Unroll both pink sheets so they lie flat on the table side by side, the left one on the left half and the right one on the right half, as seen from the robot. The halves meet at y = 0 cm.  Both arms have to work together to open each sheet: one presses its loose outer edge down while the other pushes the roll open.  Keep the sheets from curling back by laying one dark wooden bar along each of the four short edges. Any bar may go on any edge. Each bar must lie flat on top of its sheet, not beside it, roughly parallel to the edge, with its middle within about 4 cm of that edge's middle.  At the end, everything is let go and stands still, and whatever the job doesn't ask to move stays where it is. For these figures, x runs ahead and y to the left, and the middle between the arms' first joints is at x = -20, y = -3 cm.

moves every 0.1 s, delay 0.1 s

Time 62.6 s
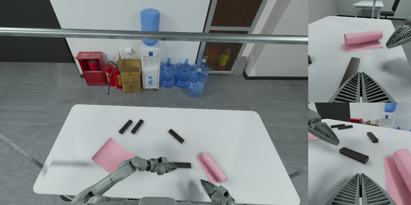C549 R591797324459551576588499548002e591716196 L554795346582557509513498401001e410748300

R560494492501508500500 L570496501502513498505
R560494493501508499500 L571496500502514498505
R561493494501507499500 L571498498502514498505
R555495494501507500500 L566500498502512498505e558492532
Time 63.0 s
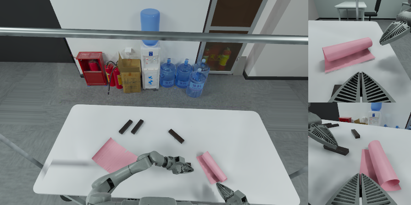C549 R615796319468552579593499538002e593717197 L582797342583556493493497400001e431748318

R550497496501506500500 L561502497502511498505
R536501498501504500500 L545505497501509498505
R524504501502503499500 L531507500501506499505
R511500503 L515505501501503500505
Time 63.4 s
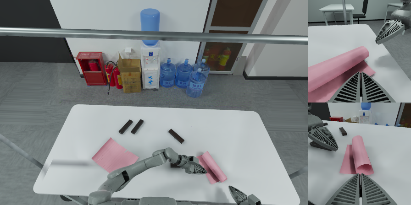C549 R630797316474552581595499531002e595720200 L599799340582554484481498402001e447746325

R502498503 L505500501501501500505
R499497503 L500500501501500500505
R499497503 L500501501500500500505
R499497503 L500500501500500500505
R499497502 L500500501501500500505
R499498502 L500500500501500500505
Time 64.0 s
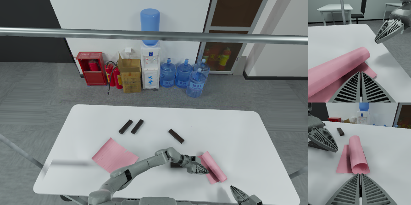C549 R632797317475551582595499530002e595721200 L601800340582554483480499402001e451745326

R500498501 L500499500500500500505
R500499501 L500500500500500500505
L500501501500500500505
R497504507 L507514504500500500505
R495508514 L514527507500500500505
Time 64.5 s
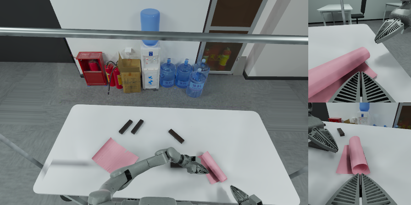C549 R631797317474551582595498531002e595722201 L602801340582554483480499402001e451745326

R494510518 L511527504500500500505
R495511518 L506521503500500500505
R497507511 L503514501500500500505
R499503504 L502509500500500500505
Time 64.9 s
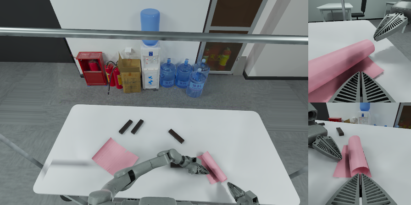C549 R629801324474551582595498531002e597725203 L605811342582554482480499402001e456745326

R501502500 L501506500500500500505
R501502499 L500506500500500500505
R501502499 L500504499500500500505
R500502500 L500503499500500500505
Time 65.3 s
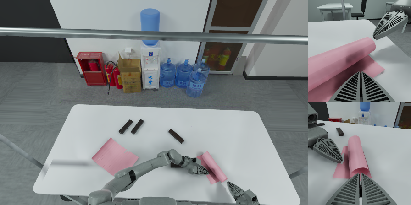C549 R629801324474551582595498531002e597725203 L605812342583554482480499402001e457745326

L499503499500500501505
L499503499500500501505
L499503499500500501505
L499503499500500501505
L499503500500500501505
L499503500500500501505
L499503500500500501505
L499503500500500500505
L498503500500500500505
L498502500500500501505
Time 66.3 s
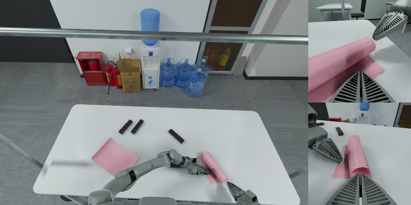C549 R629801324474551582595498531002e597725203 L606812342583554482479499402001e457745326

L499502500500500501505
L499503500500500500505
L499503500500500500505
L499502501500500501505
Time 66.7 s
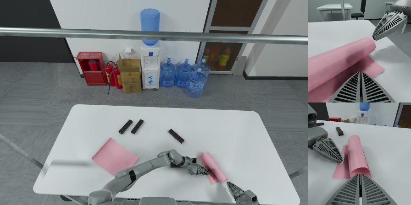C549 R629801324474551582595498531002e597725203 L606812342583553482479499402001e457745326

L498502501500500501505
L498503500500499501505
L498502500500499500505
L498502500500500500505
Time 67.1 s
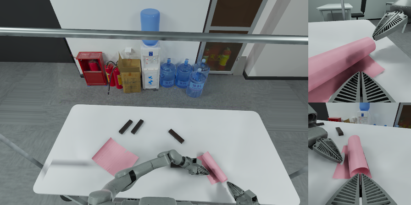C549 R629801324474551582595498531002e597725203 L606812342583554483480500402001e457745326

L498502501500500501505
L498502501499500501505
L498502500499500501505
L498502500500500500505
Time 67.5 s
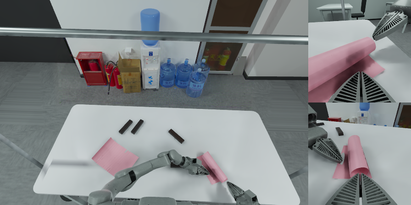C549 R629801324474551582595498531002e597725203 L606812342583554483480500402001e457745325

L499502501500500500505
L499502501500500501505
L498502501500500501505
L498503501499500501505
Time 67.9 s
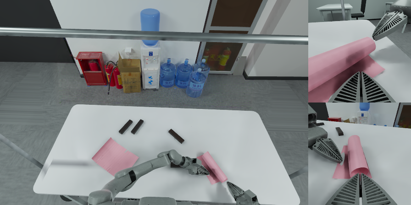C549 R629801324474551582595498531002e597725203 L606812342583554482479500402001e457745325

L499502500499500500505
L499502501500499500505
L498502501500499500505
L498502501500500501505
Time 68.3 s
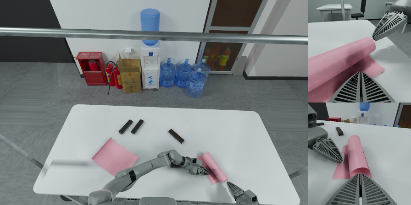C549 R629801324474551582595498531002e597725203 L606812342583553483480500402001e457745325

L498502501499500501505
L498502501499500501505
L498502501500500501505
L498502501500499500505
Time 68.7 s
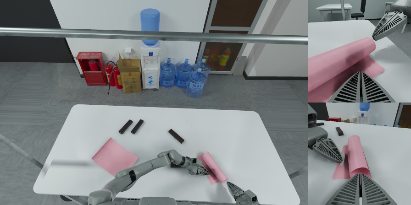C549 R629801324474551582595498531002e597725203 L606812342583554482479500402001e457745326

L498502501500499500505
L498502501499500501505
L498502501499500501505
L498502501500500501505
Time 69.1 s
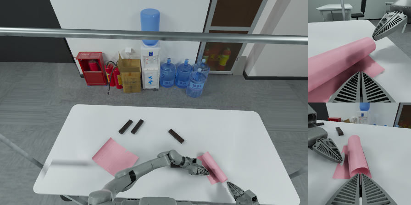C549 R629801324474551582595498531002e597725203 L606812342583554482479500402001e457745325

L498502501500500501505
L498502501500499500505
R498505506 L498502501499499500505
R495509513 L498502501499500501505
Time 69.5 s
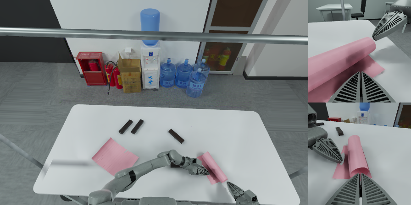C549 R629802325474551582595498531002e597726204 L606812341583553483480500402001e457745325

R495510516 L498502501500500501505
R495510517 L498502501500500501505
R496510517 L498502501500500501505
R496510516 L498502501500500500505
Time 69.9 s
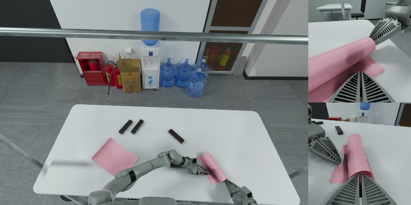C549 R626806331474551582595498531002e598729207 L606812341582554482479500402001e457745325

R509506515499501500500 L498502501499500500505
R521502514 L498502501499499501505
R527498515 L499502501500499501505
R527498515499501499500 L499502501500500500505
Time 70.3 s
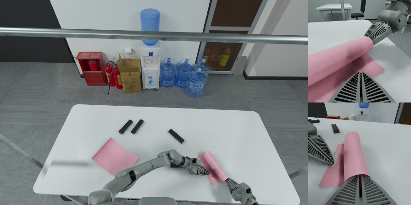C549 R632809336475552581595499531002e602732213 L606812341582554482480499402001e457745326

R532499520498502499500 L499502501500500500505
R536500524497502499500 L499502501500500500505
R539499527497502498500 L498502501500500501505
R540499528497502498500 L498502501500499501505
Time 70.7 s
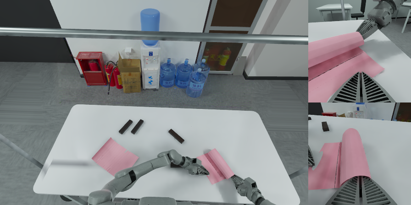C549 R645810344478557579596498528002e610734223 L606812342583554482479500402001e457745326

R533498525497502499500 L499502500499499501505
R527497523497502499500 L499502500499500500505
R524497521497502499500 L499502501500500500505
R524498520497502499500 L499502501500500500505
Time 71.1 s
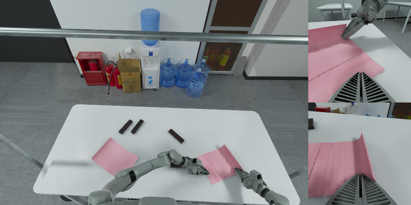C549 R656810351481561577597498526002e616734233 L606812342582554483480500402001e457745325

R525497520497502499500 L499502501500500500505
R525497521497502499500 L499502501500500500505
R515496514 L498502501500500501505
R506495507 L498502501500500501505
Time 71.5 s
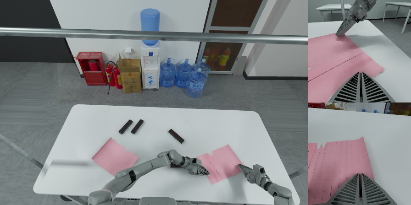C549 R666810359484565575597498523002e621734243 L606812342583554482479500402001e457745326

R502498501 L499502500499499501505
R501500499 L499502500499499501505
L499502500500500500505
L499502500500500500505
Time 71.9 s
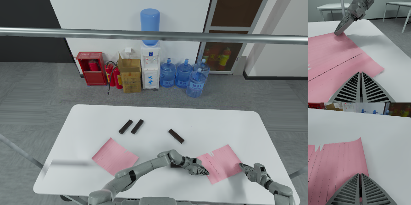C549 R666809359484565575597498523002e621734245 L606812342582554482479500402001e457745326

L499502501500500500505
L498502501500500500505
L498502500500500500505
L499502500500500501505
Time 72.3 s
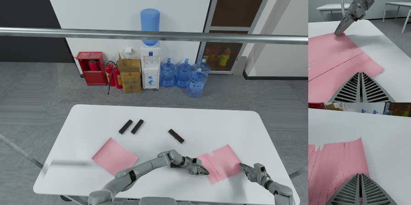C549 R666809359484565575597498523002e621734245 L606812342583554482479500402001e457745326

L499502501499500501505
L499502501499499501505
L499502500500499500505
L498502500500500500505
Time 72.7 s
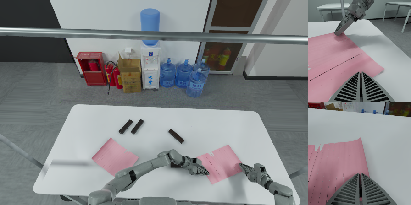C549 R666809359484565575597498523002e621734245 L606812342582554483480500402001e458745326

L498502500500500500505
L498502501500500500505
L498502501500500501505
R497492498 L492491503499499501505
